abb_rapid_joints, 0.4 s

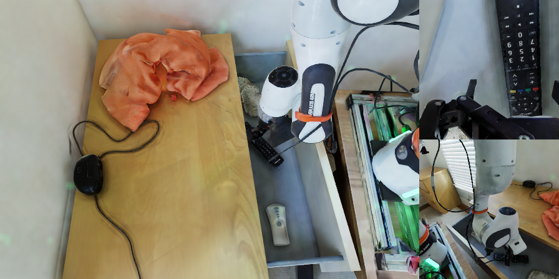R joints -20 49 -10 -144 -23 192 53, 319 -179 -167, -5 -4 -100, 84 53 -6, 85. Camera 483 290 695, 4 -45 -89, -100 -8 0
MoveAbsJ [-20.0,48.6,-10.0,-143.6,-23.1,191.8,53.2], vmax, fine, tool0;
g_MoveTo 84.6;

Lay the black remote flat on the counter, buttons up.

MoveAbsJ [-19.8,52.1,-9.0,-139.8,-22.6,192.2,53.6], vmax, fine, tool0;
g_MoveTo 85.0;
